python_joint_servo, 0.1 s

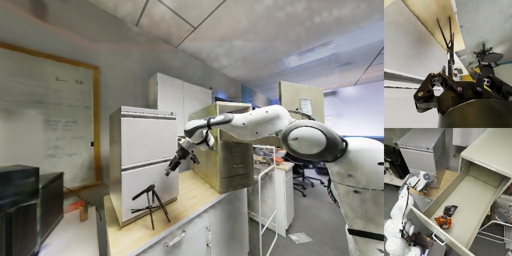R joints 14 11 -3 -95 42 125 -73, 678 259 294, 27 63 -73, -92 40 1, 69. Camera 49 521 540, 81 -59 2, -59 -81 -3
arm.servo_j([0.239, 0.197, -0.045, -1.657, 0.738, 2.176, -1.277])
arm.gripper.move(0.069)

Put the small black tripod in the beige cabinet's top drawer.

arm.servo_j([0.254, 0.222, -0.023, -1.679, 0.785, 2.254, -1.316])
